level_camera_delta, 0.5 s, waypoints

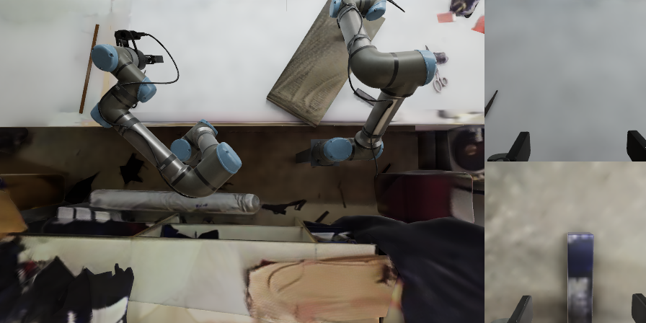R 491 1181 808, 0 100 0, 98 0 18, 87. L -469 859 480, 1 88 47, 100 0 -1, 87. Camera 1283, -8 100 4, 100 8 0

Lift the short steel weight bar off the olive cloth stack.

R500522501500500500475
